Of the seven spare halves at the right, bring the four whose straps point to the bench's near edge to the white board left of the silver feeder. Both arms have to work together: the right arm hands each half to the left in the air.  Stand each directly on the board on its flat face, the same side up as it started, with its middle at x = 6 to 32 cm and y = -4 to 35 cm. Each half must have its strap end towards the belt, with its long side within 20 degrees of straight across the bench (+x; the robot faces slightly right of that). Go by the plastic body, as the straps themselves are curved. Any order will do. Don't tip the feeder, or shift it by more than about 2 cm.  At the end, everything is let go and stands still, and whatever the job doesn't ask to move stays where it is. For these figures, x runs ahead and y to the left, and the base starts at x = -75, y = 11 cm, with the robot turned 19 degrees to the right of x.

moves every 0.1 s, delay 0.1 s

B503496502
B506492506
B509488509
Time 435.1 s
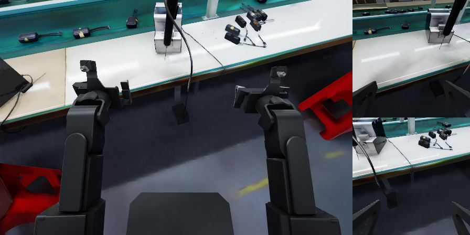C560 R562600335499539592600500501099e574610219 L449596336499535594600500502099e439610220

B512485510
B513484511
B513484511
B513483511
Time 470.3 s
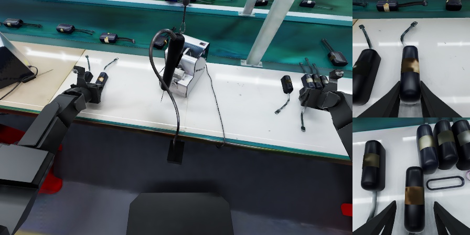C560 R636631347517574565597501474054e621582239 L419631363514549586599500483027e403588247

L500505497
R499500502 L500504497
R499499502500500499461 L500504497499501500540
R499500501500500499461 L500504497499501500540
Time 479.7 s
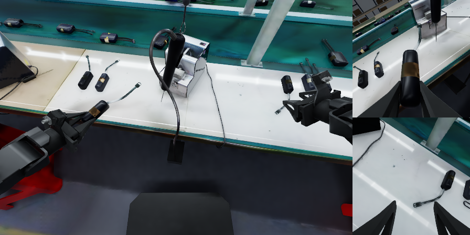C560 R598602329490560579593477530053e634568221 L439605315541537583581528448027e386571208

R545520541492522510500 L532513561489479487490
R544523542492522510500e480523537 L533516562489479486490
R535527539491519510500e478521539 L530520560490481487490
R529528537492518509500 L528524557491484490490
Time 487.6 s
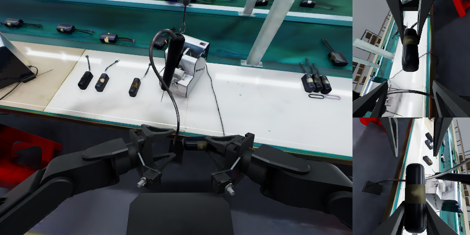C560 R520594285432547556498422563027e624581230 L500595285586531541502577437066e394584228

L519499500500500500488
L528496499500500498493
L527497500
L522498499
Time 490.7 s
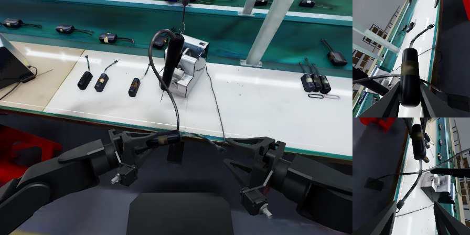C560 R529587277432547556498422563053e635567224 L482592287582524551521571433027e383569217

L421514498486480495490
L421516505486479495490
L422516509485479495490
L426516521485478494490
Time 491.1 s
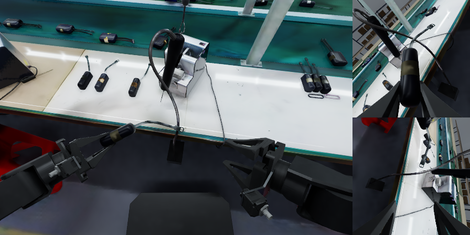C560 R529587277432547556498422563053e635567224 L453595289568524569552552432027e374551206

L430517529485478494490
L446517546487477494490
L460518559487478494490
L485511572491477490490
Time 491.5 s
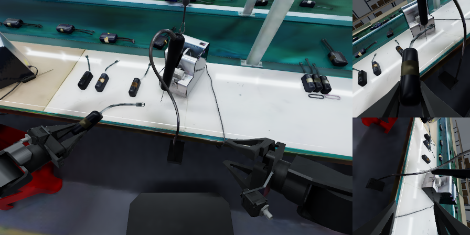C560 R529587277432547556498422563053e635567224 L432601306546535582577529444027e375553208

L500515572490478491490
Re503495504 L512519569489479488490
Re503495504 L511519569489480489490
L510524565490482491490
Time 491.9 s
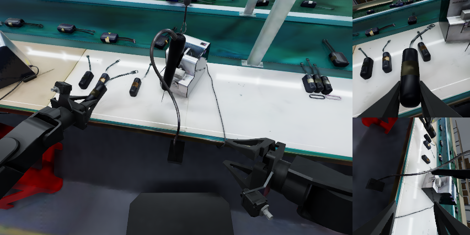C560 R529587277432547556498422563053e635566225 L434607334526544586594510467027e387575223

L510528561491484492490
L507532549493489495490
L504531541495494498490
L499529527496497500490
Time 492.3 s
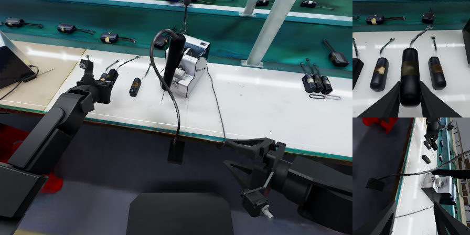C560 R529587277432547556498422563053e636566225 L438616355517548586598499481027e401588241

L497524521498498501490
L498516509
L499510502
L499504498
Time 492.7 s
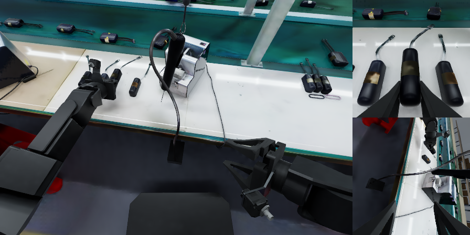C560 R529587277432547556498422563053e636566225 L438621361515549586599499483027e405589247

L499503498
L499503499
L499503499
L499503499
L499501499
hold
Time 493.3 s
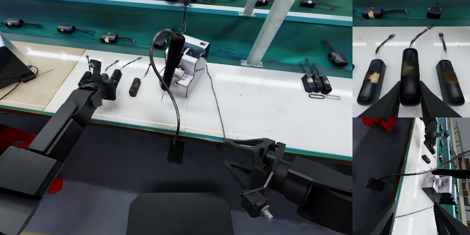C560 R529587277432547556498422563053e636566225 L438622361515550586599499483027e405589247

hold
L500508499
L499515499
L499523498
L501525497
L502521497
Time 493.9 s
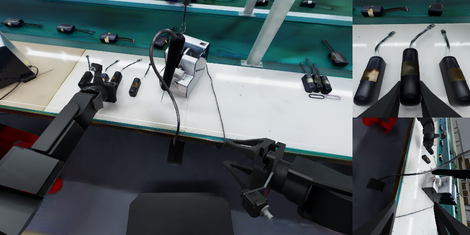C560 R529587277432547556498422563053e636566225 L437627361515549586599500483027e406590247

L502517497
L501510497
L502506497
L502503498499500500540
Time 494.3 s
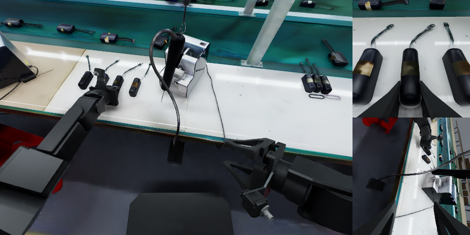C560 R529587277432547556498422563053e636566225 L437630361515549586599500483027e407590247

L502503498499500500540
L503503498500500499531
L502503498500500499511
L501502498
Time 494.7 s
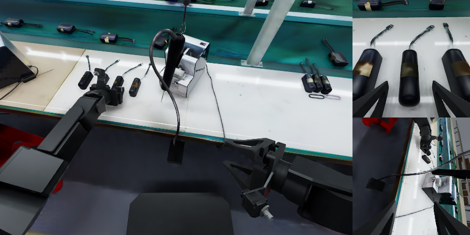C560 R529587277432547556498422563053e636566225 L438630361515549586599500483066e407590247

hold
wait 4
L498489495
L497478491
L497460485
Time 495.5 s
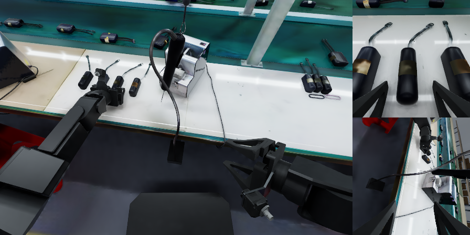C560 R529587277432547556498422563053e636566225 L439630359515551584599499483066e406590246

L491448484
L492447485503501501500
L496452487503501501500
L498463490
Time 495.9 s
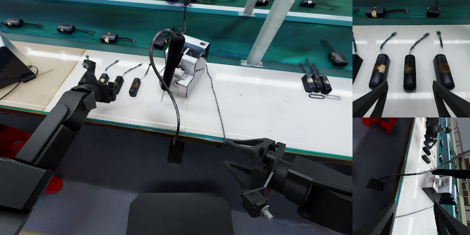C560 R529587277432547556498422563053e636566225 L436614353514552584599500483066e401588240

L497471491
L496483494
L496490497
L497496498
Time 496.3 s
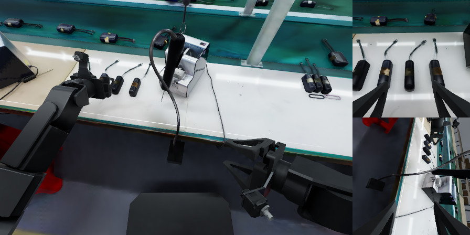C560 R529587277432547556498422563053e636566225 L436607351515550585598500483066e399587239

L497496498
L497496498
L497496498
L497497499
L497498500
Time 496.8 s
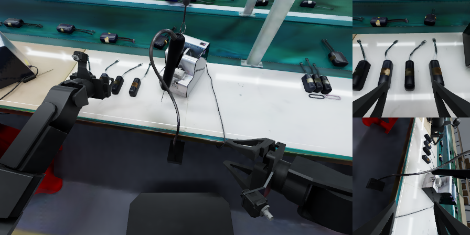C560 R529587277432547556498422563053e636566225 L436607351515550585598500483066e399587238

hold
hold
hold
hold
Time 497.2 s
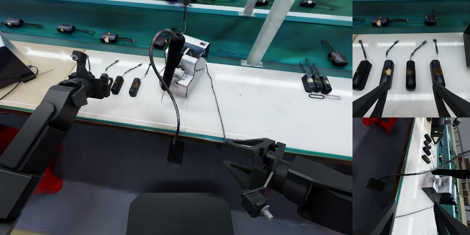C560 R529587277432547556498422563053e636566225 L435606351515550585598500483066e399587238

hold
hold
hold
hold
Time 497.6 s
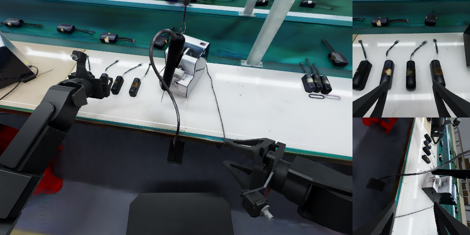C560 R529587277432547556498422563053e636566225 L435606351515550585599500483066e399587238

hold
hold
hold
hold
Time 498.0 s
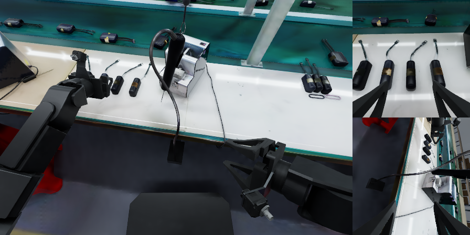C560 R529587277432547556498422563053e636566225 L435606351515550585599500483066e399587238

hold
hold
hold
hold
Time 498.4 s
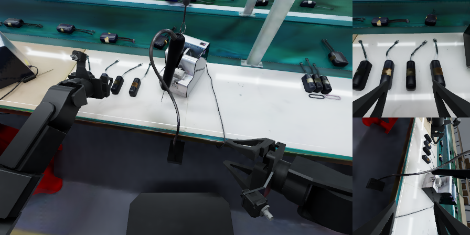C560 R529587277432547556498422563053e636566225 L435606351515550585599500483066e399587238

done
